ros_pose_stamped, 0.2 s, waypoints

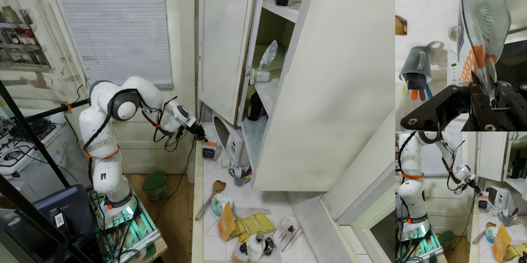R 583 14 206, 48 -47 -74, 70 71 0, 16. Camera -10 -688 1025, 46 62 -63, 80 -60 0
pose: {position: {x: 0.5832, y: 0.0144, z: 0.2055}, orientation: {x: 0.356, y: 0.862, z: -0.136, w: 0.335}}
gripper: {position: 0.0155}

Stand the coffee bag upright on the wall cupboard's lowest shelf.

pose: {position: {x: 0.5865, y: 0.0165, z: 0.2050}, orientation: {x: 0.356, y: 0.862, z: -0.135, w: 0.336}}
gripper: {position: 0.0000}
